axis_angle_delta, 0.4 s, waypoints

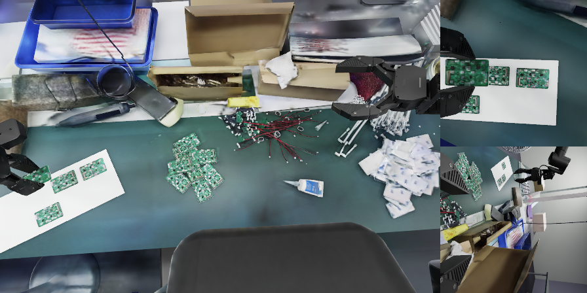R 413 -245 223, 25 92 -31, 96 -27 -1, 91. L 269 506 86, -7 -4 -100, -91 -40 8, 43. Camera 140 29 777, 26 -2 -97, -6 -100 0

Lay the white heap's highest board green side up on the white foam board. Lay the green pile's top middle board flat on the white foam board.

right position: 0.0 0.0 0.1; rotation: 0.23 -0.85 0.47 0.1; gripper: 9.1
left position: -3.2 5.0 -6.1; rotation: 0.44 -0.88 -0.18 5.2; gripper: 3.0
